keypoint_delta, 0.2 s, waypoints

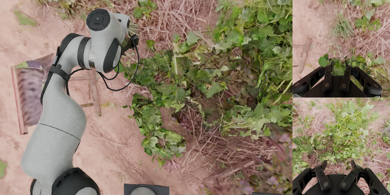R 496 513 -156, 3 88 47, 100 -4 2, 90. L -217 832 220, -2 100 1, 86 1 50, 45. Camera 1033, -16 99 0, 99 16 0

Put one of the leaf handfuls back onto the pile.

L514524520495499501504500503
